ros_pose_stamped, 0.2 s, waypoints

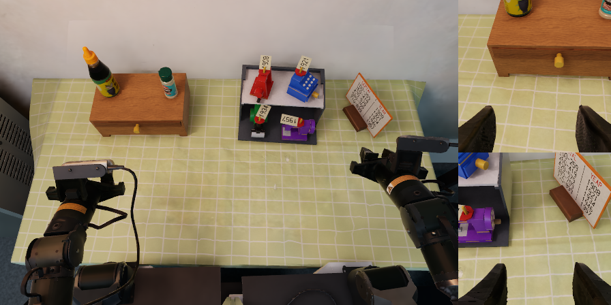R 259 -288 248, 76 -3 -65, -7 -100 -3, 41. L 215 317 246, 83 11 -55, 9 -99 -6, 49. Camera -13 19 861, 40 2 -91, 2 -100 -1
right_pose: {position: {x: 0.2586, y: -0.2878, z: 0.2478}, orientation: {x: 0.907, y: -0.036, z: 0.419, w: 0.003}}
right_gripper: {position: 0.0409}
left_pose: {position: {x: 0.2148, y: 0.3167, z: 0.2462}, orientation: {x: -0.881, y: -0.028, z: -0.470, w: 0.047}}
left_gripper: {position: 0.0489}

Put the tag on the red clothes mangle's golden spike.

right_pose: {position: {x: 0.2407, y: -0.2941, z: 0.2438}, orientation: {x: 0.906, y: -0.033, z: 0.421, w: 0.000}}
right_gripper: {position: 0.0427}
left_pose: {position: {x: 0.2155, y: 0.3168, z: 0.2470}, orientation: {x: -0.880, y: -0.029, z: -0.471, w: 0.050}}
left_gripper: {position: 0.0496}
